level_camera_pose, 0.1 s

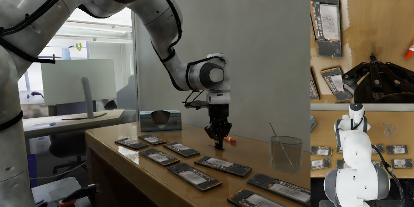R 236 258 767, 1 100 0, 84 0 54, 5. Camera 272, 0 11 99, 100 4 0
R559564442501600500584500554005

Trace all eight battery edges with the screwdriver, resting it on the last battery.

R559564442500600500584500555000
